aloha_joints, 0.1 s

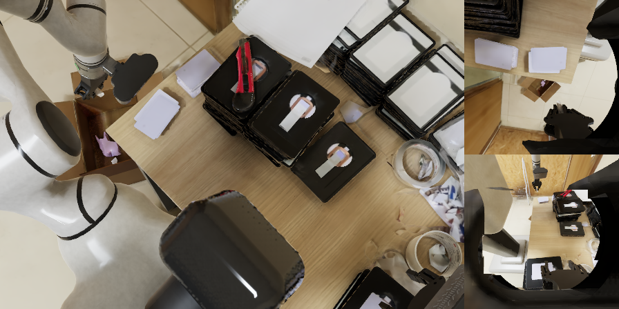R joints 23 64 -100 -104 -80 -85 122, 256 -191 203, -2 47 -88, 100 5 0, 61. L joints -20 -43 157 104 115 50 -142, 143 486 56, -8 23 -97, -98 -22 3, 18. Camera 40 -37 1011, 21 22 -95, 73 -69 0
[-0.347, -0.755, 2.738, 1.809, 1.999, 0.872, -2.474, 0.29, 0.401, 1.117, -1.742, -1.822, -1.395, -1.488, 2.124, 0.98]

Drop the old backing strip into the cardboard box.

[-0.316, -0.786, 2.751, 1.667, 1.962, 0.800, -2.372, 0.24, 0.401, 1.117, -1.742, -1.822, -1.395, -1.488, 2.124, 1.00]
